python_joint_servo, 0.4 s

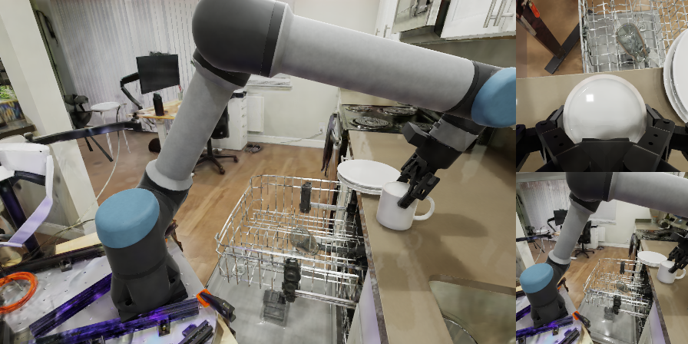R joints -220 -60 72 -82 -85 -166, 565 -271 80, -20 29 -93, 82 57 0, 80. Camera -33 -489 405, 53 72 -44, 81 -59 0
arm.servo_j([-3.841, -1.040, 1.259, -1.436, -1.479, -2.897])
arm.gripper.move(0.080)

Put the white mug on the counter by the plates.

arm.servo_j([-3.840, -1.040, 1.257, -1.434, -1.479, -2.896])
arm.gripper.move(0.085)
